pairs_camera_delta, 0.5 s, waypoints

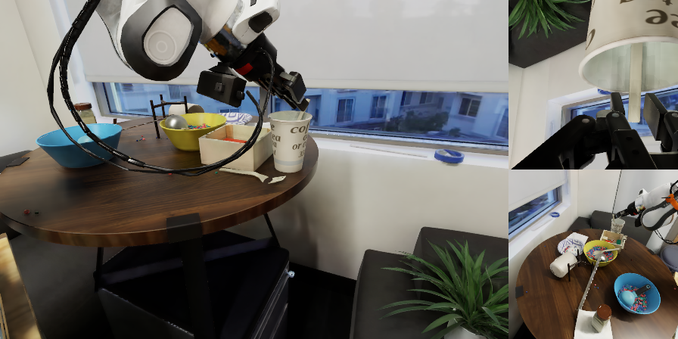R 88 -134 539, 67 42 62, -51 -35 79, 24. Camera 246, -2 -91 -42

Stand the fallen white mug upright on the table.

position x=-12 y=-17 z=-11 rotation rx=+0.1 ry=+0.0 rz=+0.3 grip=+1
